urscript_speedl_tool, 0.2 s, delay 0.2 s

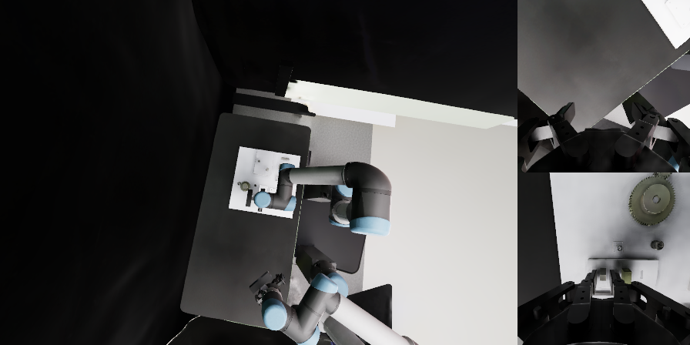R 19 1255 20, 0 100 0, 15 0 99, 21. L 52 1001 -349, 1 100 -2, 78 1 62, 85. Camera 1293, 0 99 15, 100 0 0

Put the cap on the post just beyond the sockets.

speedl(in_tool([0.093, 0.166, -0.020, 0.00, 0.00, 0.00]), a=5) # right
rq_move(166) # right
speedl(in_tool([0.000, 0.000, 0.000, 0.00, 0.00, 0.00]), a=5) # left
rq_move(0) # left
